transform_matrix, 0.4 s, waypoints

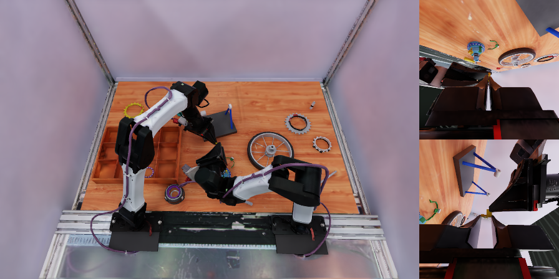R 258 -4 137, 98 11 -19, 13 36 92, 26. L 283 19 146, -22 -37 -90, 81 -58 4, 4. Camera -181 8 936, 51 3 -86, 2 -100 -2
right matrix: -0.171 0.134 0.976 0.258 0.927 0.358 0.113 -0.004 -0.334 0.924 -0.186 0.137; gripper: 0.026
left matrix: 0.538 0.814 -0.219 0.283 0.726 -0.580 -0.370 0.019 -0.428 0.040 -0.903 0.146; gripper: 0.004

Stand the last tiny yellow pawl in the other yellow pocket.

right gripper: 0.041
left matrix: 0.543 0.813 -0.211 0.285 0.723 -0.580 -0.375 0.018 -0.427 0.051 -0.903 0.147; gripper: 0.000
